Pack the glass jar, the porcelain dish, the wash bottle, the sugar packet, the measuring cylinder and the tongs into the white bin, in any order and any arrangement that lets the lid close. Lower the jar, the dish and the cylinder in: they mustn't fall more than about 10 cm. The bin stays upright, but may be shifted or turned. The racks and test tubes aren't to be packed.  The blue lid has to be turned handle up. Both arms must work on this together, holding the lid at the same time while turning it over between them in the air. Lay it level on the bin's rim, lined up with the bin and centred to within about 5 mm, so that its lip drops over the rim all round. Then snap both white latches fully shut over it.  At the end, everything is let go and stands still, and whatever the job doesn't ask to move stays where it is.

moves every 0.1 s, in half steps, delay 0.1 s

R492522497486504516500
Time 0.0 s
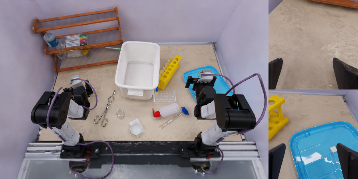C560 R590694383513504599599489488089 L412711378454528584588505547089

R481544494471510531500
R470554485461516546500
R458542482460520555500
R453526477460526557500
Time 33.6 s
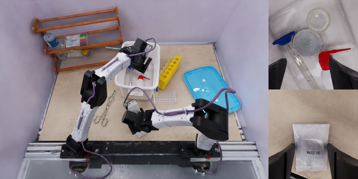C560 R503717320481588542587495550055 L507693404526581552583508445075

R512318499505448491490 L446346375500514478500
R514318502509426489490 L418378374494506481500
R523332512512412485490 L393420369486496481500
R528340521517406486490 L373446369482488482500
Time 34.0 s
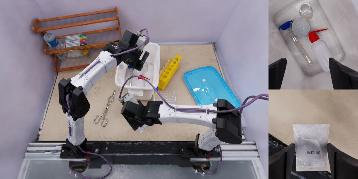C560 R503692323471588538567491574055 L496667386539575554581499441075

R525352542517412488490 L359478370480476484500
R520364556515420492490 L359500370480470486500
R516372573516432498490 L366532376483466492483
R515380581516442502490 L370560381486464500483
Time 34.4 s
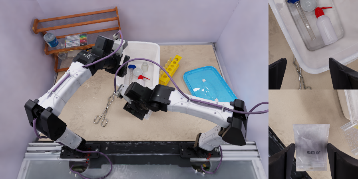C560 R505675334461586533541484590055 L474664369536574556588492454065

R512402591516450500490 L385600390485468508480
R507418598516454500490 L398626398484472516491
R496438609516460498490 L426646415484484522494
R488450614516462498490 L446652427487492526500
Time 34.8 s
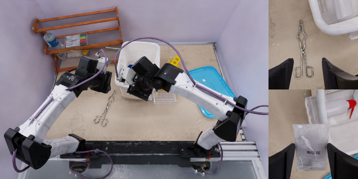C560 R507667354458585533527477593055 L459681352526581553593494464051

R474466611518464496490 L471634457490496521500
R463478607521464492490 L488614479494500515500
R460484577517468494490 L500580496497500508500
R462484554516476496490 L500568498495500507500
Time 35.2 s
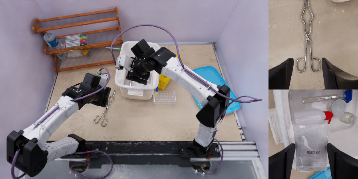C560 R503669371459585533515471594055 L457696348520585549593498464051

R479472524510484501490 L497548494495500507500
R487458507511488505490 L495534490497500506500
R494448501509492507490 L495526489496500504500
R496448496507494507490 L492524485497500506500
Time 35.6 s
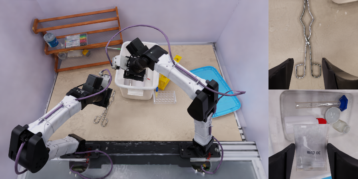C560 R501672374460586532508469595055 L458699349520585549593498464051

R496448496507496507490 L492526483495500507500
R495452494507496507490 L490526481495500507500
R497462494505498508490 L492522483495500507500
R499476492 L495512489
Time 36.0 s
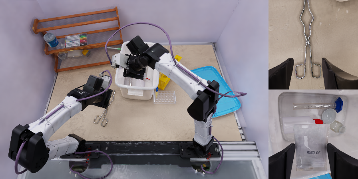C560 R500669375458585533508467594055 L457702347519586547593500464051

R501480492 L498504496
R501478494
R500478496
R500480498
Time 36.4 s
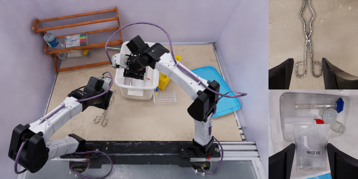C560 R500668374458585533508467594055 L457702347518587547593501464051

R500484500
R498494500
hold
R498506500
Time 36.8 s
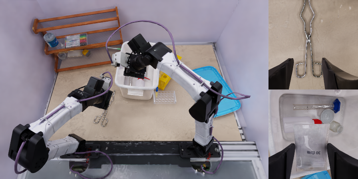C560 R500665374456583534508466594055 L457702347518587547593501464051

R498506500
R498506500
R498506500
R498506500
R498506500
R498506500
R498506500
R498526516499478492490 L506518517504500496500
R497548532498456484490 L512536537509500493500
R499582561498436480490 L514556539509500493500
R505616584495426476490 L514566537508500495500
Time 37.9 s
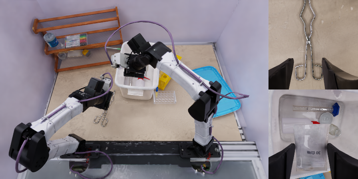C560 R498667377454584529494464593055 L456707348517587547594501465051

R516640595494424479490 L513558529508500495500
R518642593494424483490 L513550525508502495500
R517636581495430490490 L510538521508502495500
R520628572496438496490 L508532517506502497500
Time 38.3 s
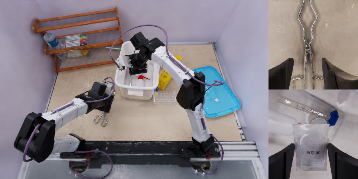C560 R502687394456589514464468587057 L457718349517587546594501465051

R519618548492458497490 L507524513
R517612528489474495490 L505522511504502498500
R513588507487486495490 L505514508
R508564495490492497490 L505508508502502498500
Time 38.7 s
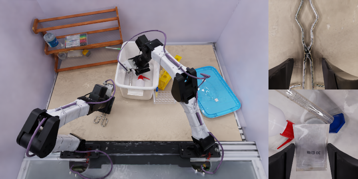C560 R505703402457590506451471582056 L457721349517587547594500465051

R505538491492496499490 L502506504
R509526489490496499490 L502506502
R509520489490498497518 L502506502498502500460
R509518489490498499518 L502506502498502500460
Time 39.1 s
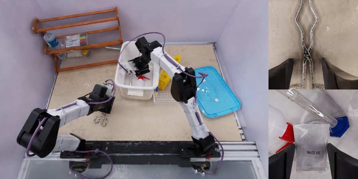C560 R505704402456590505450471581063 L457721349518586547594500465026

R509500489492498499517 L500506502498502500461
R511488487494498501500 L498506500498502502487
R514456484494506505500 L494500497496500504493
R516428484495514511500 L491492493492500505500
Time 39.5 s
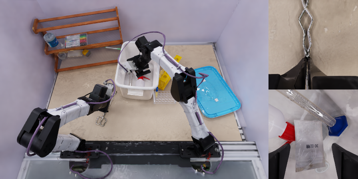C560 R505703402456590506450470581072 L458721350519586547593499464005

R506382479489542527500 L486464481487500507500
R495342476485568546500 L478436468483498510500
R518320464472588559500 L479386476487492507496
R545324455461598569500 L483346492496484504496
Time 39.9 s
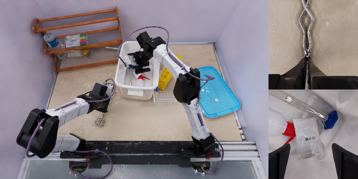C560 R505682398444581516479468592072 L456714347515590541594500465005

R593354450455600567500 L489326527508470499496
R623384450451600566500 L489328547512456499496
R647432450458594557500 L497342561511450495496
R656464451465588550500 L502352570511446493496
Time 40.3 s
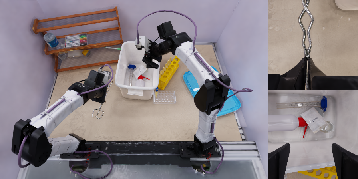C560 R523665391435569531528484595072 L457691354512586549597500477005

R662510452476584539486 L523362580511452489496
R665540460485582528486 L541366584512458485496
R659566463492576519470 L564380590514466480496
R657578465499574512479 L581392594516472478496
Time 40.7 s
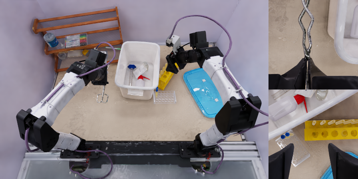C560 R554671379445565553570501572047 L464670372507582557600493498005

R655586467505572506476 L597412596518476478496
R653590465508572501489 L606424601520478478496
R643592466512566497493 L603444599520480482496
R635594467513562495500 L599454596523482485496
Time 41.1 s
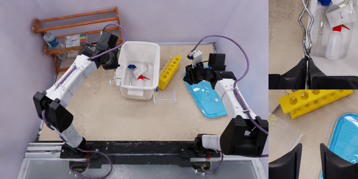C560 R576686370466564569590501544030 L481664388509578562599485505005

R600588479510546495500 L576468574519486490496
R569580490506532495500 L560474556517490494496
R534562502500516498500 L533470531513492495496
R516556502496508500500 L518460518513494495496
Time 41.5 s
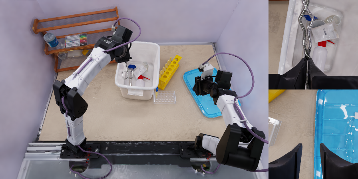C560 R585697366478564574595498530030 L489667396507577564598484507005

R512544503494506503500 L509454509513496493496
R510536499494506503500 L507452505513496493496
R510526497496506502500 L507454505513496495496
R508522497496506500500 L507454505513496495496
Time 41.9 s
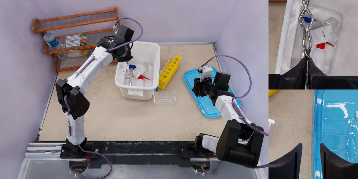C560 R585699367478564574595499530030 L490667396507576564598484508005

R508522495494506503500 L507458505511496495496
R508522495494504503500 L506466501510498495496
R510520495494504503500 L502478500506498495496
R506516495 L498490498
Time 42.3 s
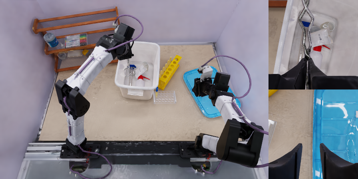C560 R586701366478565573596500529030 L491663397507573568598482509005

R500508498 L498490498
L498492498
L498492498
L498492498
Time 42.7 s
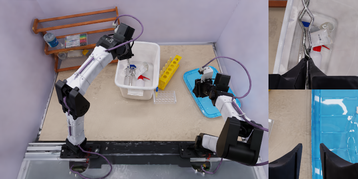C560 R587702366479565573596500528030 L491662397508573568598481509005

L498496498
hold
L500508502
L500512502
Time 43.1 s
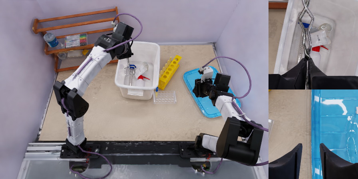C560 R587702366479565573596500528030 L491660397508572569598480509005

L500512500
L500512500
L500510500
L500506502
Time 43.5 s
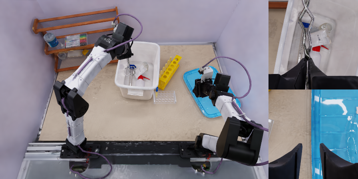C560 R587702366479565573596500528030 L490661397508572569598481509005

L500504502
L500504502
L512516521505494506496
L524530538511486511496
L535580530503484526496
L548626515492488535496
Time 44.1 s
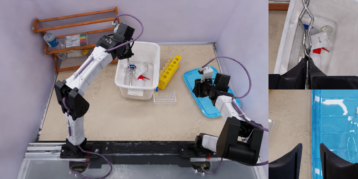C560 R587702366479565573596500528030 L492664399503570571598484512005

L542656495472502537496
L526664483459514535496
L495648490453526529496
L477634496448536526496
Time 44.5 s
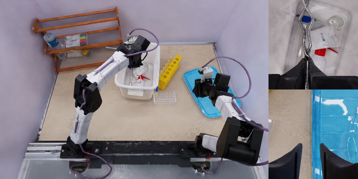C560 R587702366479565573596500528030 L499689398493580559600502509005

L474606503456532517496
L475586507465524512496
L485568496477512511496
L501556488487506509496
